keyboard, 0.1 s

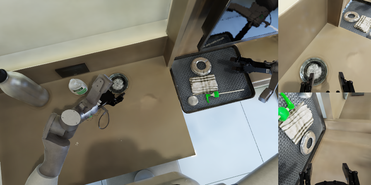R 405 877 360, -83 45 32, -42 -89 17, 69. L -90 844 236, 53 62 58, 74 0 -68, 56. Camera 1022, 0 97 26, 100 0 0

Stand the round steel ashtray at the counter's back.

esc
